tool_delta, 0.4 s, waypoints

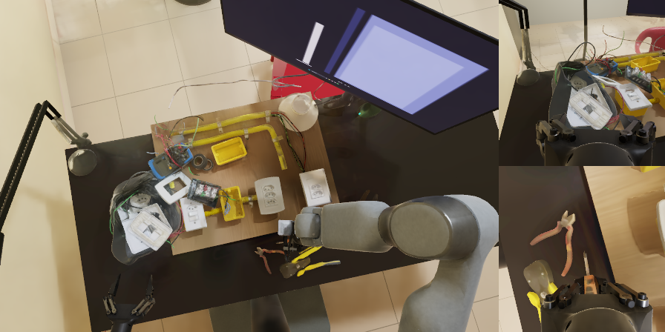R 142 1107 -111, -8 97 -23, 3 23 97, 19. L -319 937 -193, 2 56 83, 100 0 -3, 89. Camera 1111, 0 99 13, 100 0 0

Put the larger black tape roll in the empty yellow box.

R502500501500500500514
